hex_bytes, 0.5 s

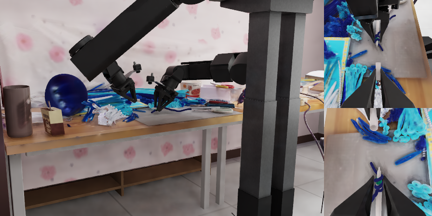R -16 275 1405, -42 85 -32, -49 8 87, 22. L -111 228 1346, 53 79 30, 49 0 -87, 10. Camera 296, 0 19 98, 100 0 0

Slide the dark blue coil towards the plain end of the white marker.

7F280F7F37F77FE807A16800800800800800800FFF
